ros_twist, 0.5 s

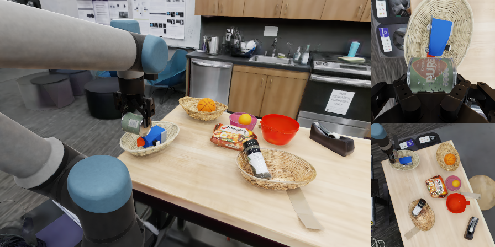R 249 151 133, 0 0 -100, 15 -99 0, 74. Camera -182 -321 467, 74 48 -48, 55 -84 2

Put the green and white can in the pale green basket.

twist: {linear: {x: -0.005, y: 0.003, z: -0.033}, angular: {x: 0.00, y: 0.00, z: 0.00}}
gripper: {position: 0.034}
